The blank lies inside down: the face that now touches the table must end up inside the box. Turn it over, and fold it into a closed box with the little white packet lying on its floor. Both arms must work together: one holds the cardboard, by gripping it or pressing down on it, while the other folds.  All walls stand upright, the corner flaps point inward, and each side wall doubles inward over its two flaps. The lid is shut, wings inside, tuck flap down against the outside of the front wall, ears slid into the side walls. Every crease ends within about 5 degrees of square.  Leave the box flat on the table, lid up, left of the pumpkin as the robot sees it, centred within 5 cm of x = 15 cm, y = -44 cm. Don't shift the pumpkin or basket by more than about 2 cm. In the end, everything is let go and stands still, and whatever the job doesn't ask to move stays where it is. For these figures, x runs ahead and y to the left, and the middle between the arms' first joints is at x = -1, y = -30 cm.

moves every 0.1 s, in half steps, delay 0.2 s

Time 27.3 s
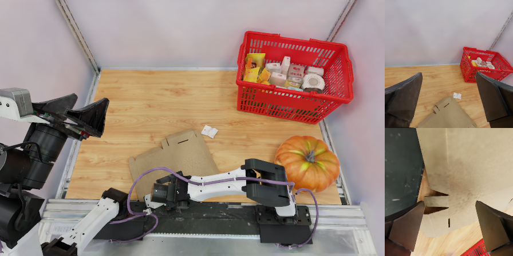C560 R484731313476592531466462586088 L442599329529482594591474467090

R503518495496500495500
R501512497
R501512497
R501512497
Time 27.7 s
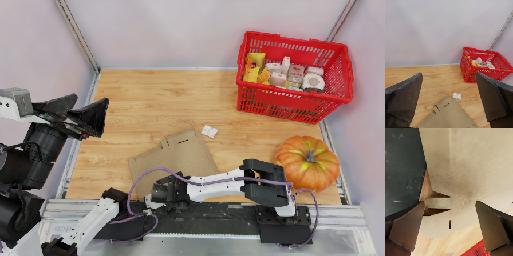C560 R484732313477592530465463586088 L442599329529482594591474467090

R501512497
R501512497
R501512497
R501512497
R501512497
R501512497
R501512497
R500508500
R499504503
R498504507
R496504512
R495504516
R492504520
R493502517
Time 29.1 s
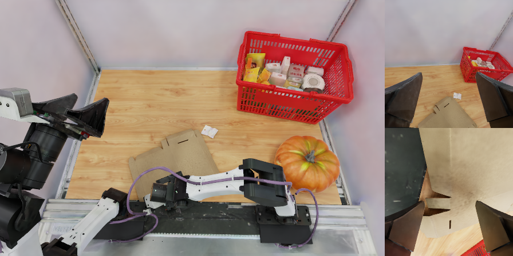C560 R484733313478593529465465587088 L442599329529482594591474467090

R496502514
R497502509
R499502509
R499502509
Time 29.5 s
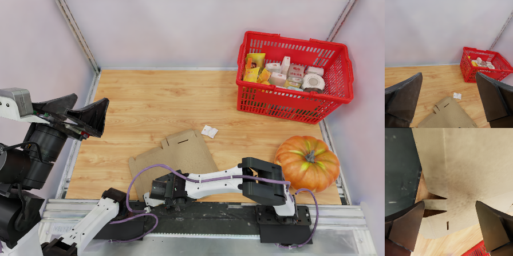C560 R484733315478593529465465587088 L442599329529482594591474467090

R499502509
R499502509
R498502507
R499502504
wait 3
